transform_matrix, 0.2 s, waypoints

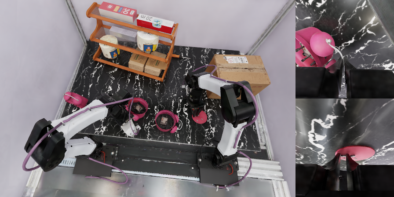R 250 -210 15, -20 -9 -98, 35 -94 1, 10. L 175 175 67, -1 -32 -95, -72 66 -21, 5. Camera -114 46 882, 45 2 -89, 7 -100 1
right matrix: 0.914 0.354 -0.196 0.250 0.344 -0.935 -0.086 -0.210 -0.213 0.011 -0.977 0.015; gripper: 0.010
left matrix: -0.694 -0.720 -0.014 0.175 -0.680 0.662 -0.316 0.175 0.237 -0.210 -0.949 0.067; gripper: 0.005

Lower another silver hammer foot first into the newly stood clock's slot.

right gripper: 0.000
left matrix: -0.697 -0.716 -0.023 0.182 -0.674 0.666 -0.319 0.168 0.244 -0.207 -0.947 0.105; gripper: 0.000
